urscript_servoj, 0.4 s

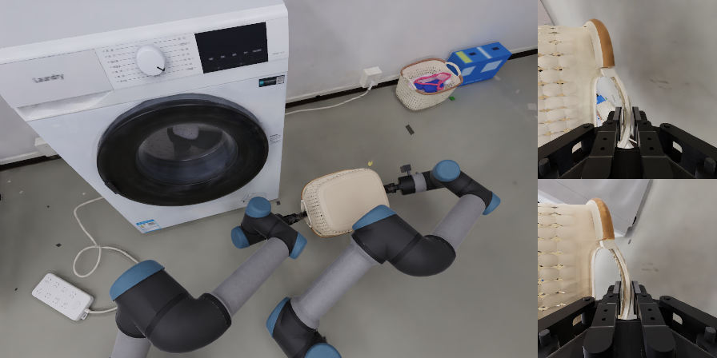R joints -245 -34 47 -38 -55 259, 502 -675 142, 22 91 -35, 37 -41 -83, 12. L joints -236 -52 79 -2 -251 -57, 486 -365 142, 22 -90 -39, 33 44 -84, 12. Camera 78 -111 1196, 49 -14 -86, -28 -96 0
servoj([-4.2819, -0.5990, 0.8170, -0.6699, -0.9525, 4.5137]) # right
rq_move(219) # right
servoj([-4.1178, -0.9122, 1.3748, -0.0386, -4.3822, -0.9901]) # left
rq_move(218) # left

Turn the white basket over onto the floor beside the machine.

servoj([-4.2770, -0.5650, 0.8153, -0.7221, -0.9762, 4.5932]) # right
rq_move(226) # right
servoj([-4.1083, -0.8567, 1.3392, -0.0195, -4.3510, -1.0387]) # left
rq_move(222) # left
